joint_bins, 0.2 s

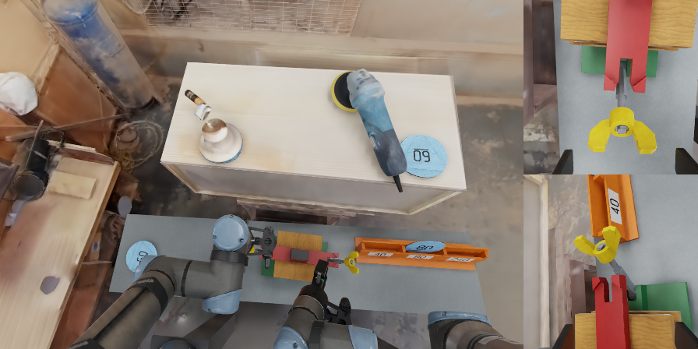R joints -1 -99 -141 -53 61 -163, 266 -68 896, 48 -35 -81, -84 9 -54, 87. L joints -93 -97 -143 -30 90 -274, 337 176 887, 0 0 -100, -100 0 0, 87. Camera 252 84 1770, 35 5 -94, 6 -100 -3

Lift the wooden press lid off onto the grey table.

145 107 129 124 113 156 254 128 128 128 128 128 128 255
